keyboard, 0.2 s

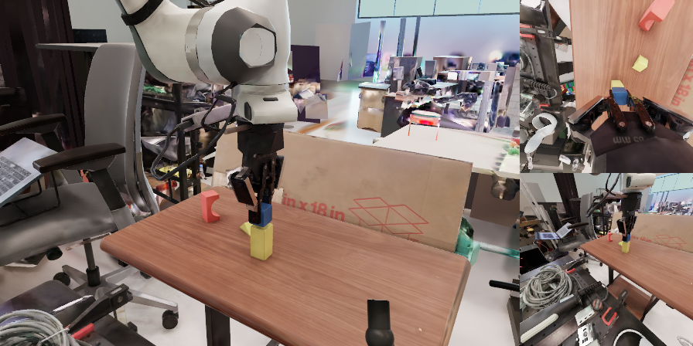R 0 284 578, -1 100 -1, 51 1 86, 30. Camera 369, 0 34 94, 100 0 0

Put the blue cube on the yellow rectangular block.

> x25
